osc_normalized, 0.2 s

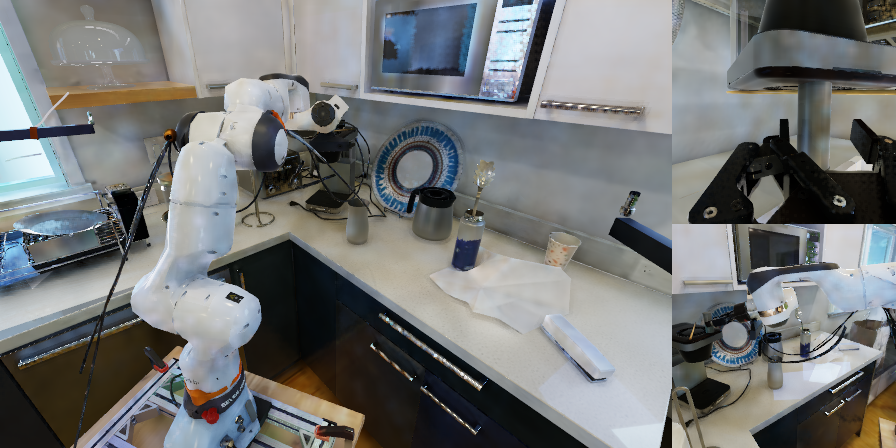R 856 93 386, 89 34 -29, -36 93 -1, 60. Camera -317 -402 626, 82 32 -47, 36 -93 0

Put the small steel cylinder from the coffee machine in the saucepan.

[0.023, 0.008, -0.011, 0.000, 0.000, 0.000, -0.36]
